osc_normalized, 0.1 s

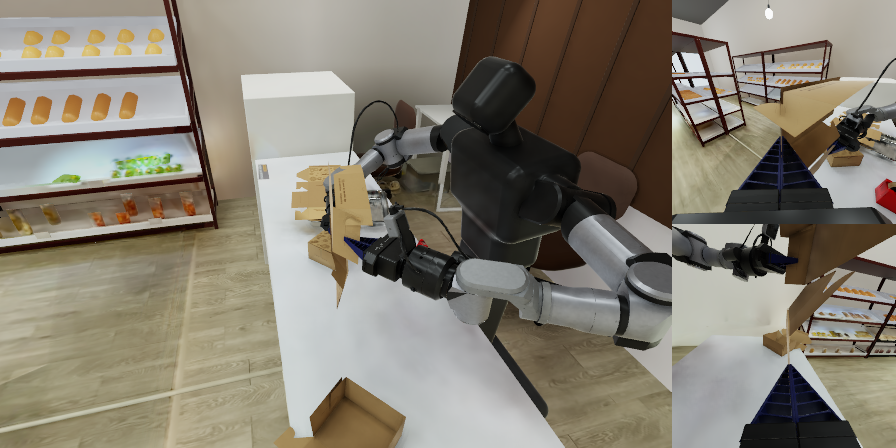R 436 -65 227, 18 98 -1, 97 -18 17, 2. L 477 148 406, 61 -79 0, -79 -61 0, 2. Camera 658 762 879, -20 -80 -56, -97 24 1

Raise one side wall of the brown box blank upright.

[-0.040, 0.009, 0.037, 0.004, 0.033, -0.001, 1.00, 0.000, 0.000, 0.000, 0.000, 0.000, 0.000, 1.00]
